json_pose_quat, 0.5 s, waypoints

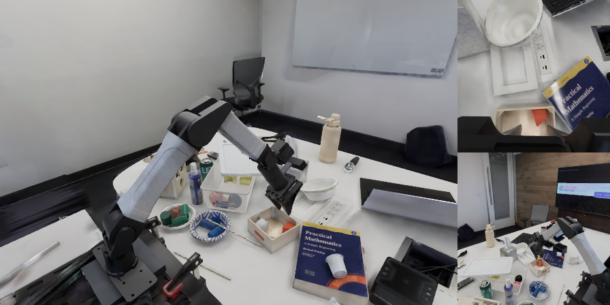R 500 -119 103, 46 -26 -85, -25 -95 16, 45. Camera -105 -469 663, 63 63 -44, 69 -72 -4
{"arm": {"position": [0.500, -0.119, 0.103], "rotation": [0.111, 0.956, -0.101, 0.253], "gripper": 0.045}}

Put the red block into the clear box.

{"arm": {"position": [0.488, -0.123, 0.093], "rotation": [0.120, 0.958, -0.108, 0.239]}}
